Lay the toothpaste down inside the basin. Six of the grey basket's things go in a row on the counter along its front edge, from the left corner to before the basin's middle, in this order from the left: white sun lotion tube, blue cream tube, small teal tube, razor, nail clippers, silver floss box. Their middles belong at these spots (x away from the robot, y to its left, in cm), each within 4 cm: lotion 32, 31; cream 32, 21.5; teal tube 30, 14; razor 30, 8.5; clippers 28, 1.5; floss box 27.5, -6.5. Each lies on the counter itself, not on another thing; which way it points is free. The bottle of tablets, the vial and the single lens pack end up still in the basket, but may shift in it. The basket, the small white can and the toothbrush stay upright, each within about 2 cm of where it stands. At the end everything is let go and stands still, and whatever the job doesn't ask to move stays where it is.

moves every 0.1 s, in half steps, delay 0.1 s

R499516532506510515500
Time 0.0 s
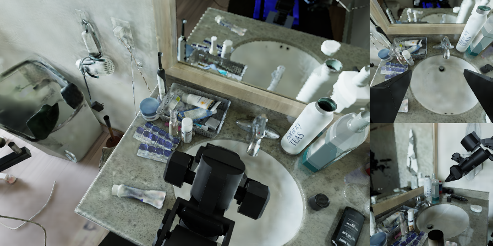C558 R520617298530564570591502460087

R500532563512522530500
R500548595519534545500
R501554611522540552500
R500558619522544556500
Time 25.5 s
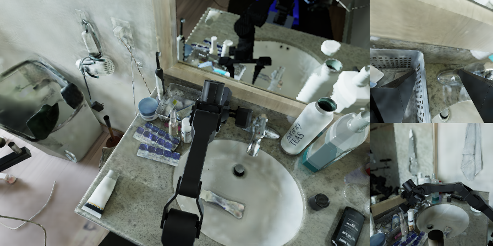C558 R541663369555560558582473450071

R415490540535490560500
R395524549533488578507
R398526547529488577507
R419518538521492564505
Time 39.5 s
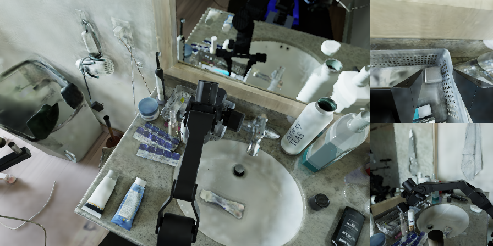C558 R534671369548567557586479453038

R510536512483492477490
R509536507488494486490
R503532505493498495500
R504528503494500499490
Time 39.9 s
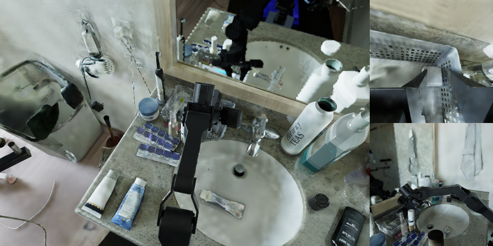C558 R535677371552566554585466459035

R493514509499496504504
R481504515505490507514
R476500523507486507530
R474504526507484509517
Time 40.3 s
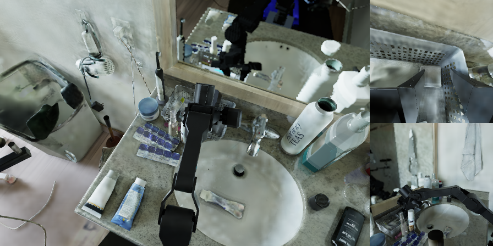C558 R533678373548566558587470462047

R474502524507484509532
R475498520507484509517
R473500518508490513517
R469506516509494518500
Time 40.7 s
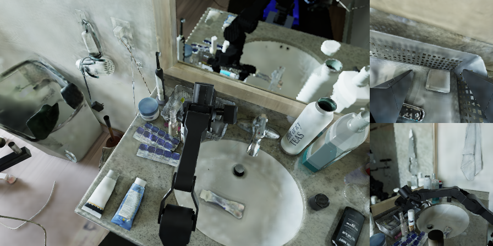C558 R528679378537567565593478470081

R467506519509492518500
R464508521508486515500
R472490514507488517500
R479472505509494520500
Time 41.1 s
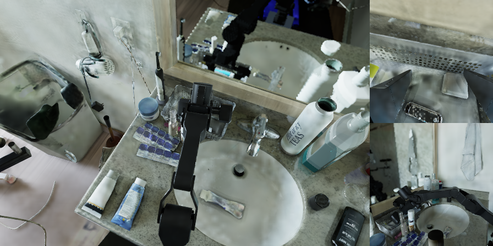C558 R521680381524566571596491475086

R471472502510488526500
R461476504510478530500
R461490504506478525495
R471492504503484519495
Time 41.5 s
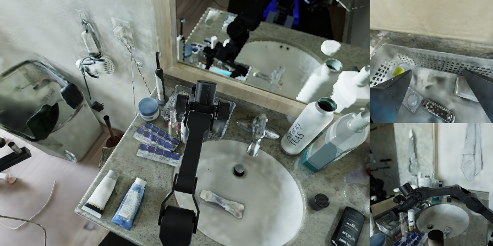C558 R516675382507565576598508484084

R488498502501492508500
R494498501
hold
hold
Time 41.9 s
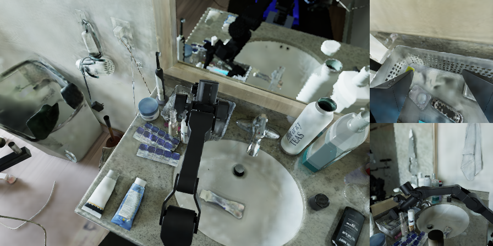C558 R513674382500564577598514489081

hold
hold
R513500496498508498495
R523498493497514491495
R538498490496520487490
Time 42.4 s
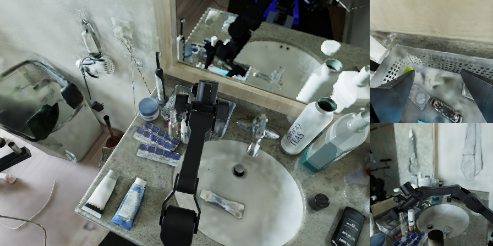C558 R515674382504565576598512484074

R543496486496522487490
R545496485494524485490
R545498485495522481490
R543500486492518474490
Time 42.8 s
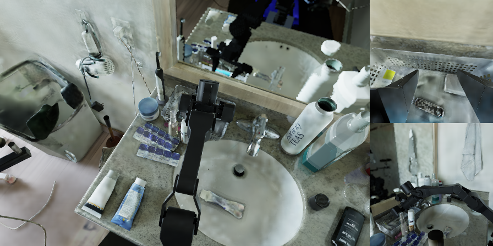C558 R524673379523566572595500469048

R541506486490512472490
R540508488487508466490
R541514486483506463490
R540512488483504463490
